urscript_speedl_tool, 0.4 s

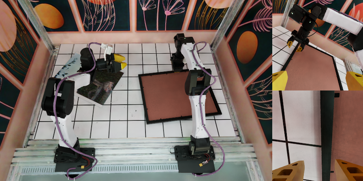R 251 898 690, -2 99 10, 13 11 -99, 36. L -61 713 585, 99 0 15, 13 -47 -87, 70. Camera 948, 0 87 50, 100 0 0

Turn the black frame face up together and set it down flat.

speedl(in_tool([0.001, -0.001, 0.000, 0.00, 0.00, 0.00]), a=5) # right
rq_move(157) # right
speedl(in_tool([0.001, 0.000, -0.002, 0.00, 0.00, 0.00]), a=5) # left
rq_move(64) # left
